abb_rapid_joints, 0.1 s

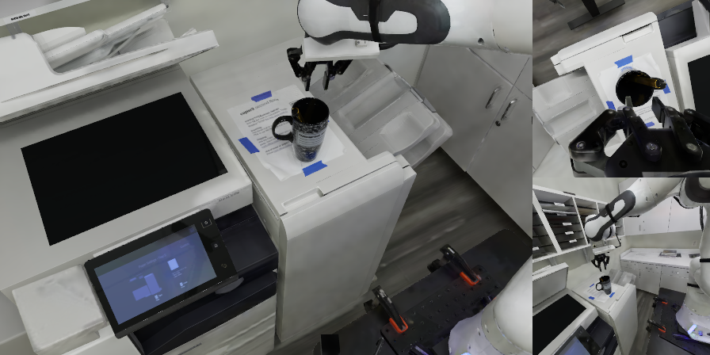R joints 6 4 -3 -110 2 116 26, 581 39 230, 1 3 -100, 42 91 3, 36. Camera -8 529 955, 49 -30 -82, -53 -85 0
MoveAbsJ [6.0,3.7,-2.8,-110.5,1.6,116.4,25.8], vmax, fine, tool0;
g_MoveTo 36.0;

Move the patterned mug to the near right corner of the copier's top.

MoveAbsJ [5.6,2.9,-3.5,-112.7,-0.6,117.3,26.7], vmax, fine, tool0;
g_MoveTo 35.9;
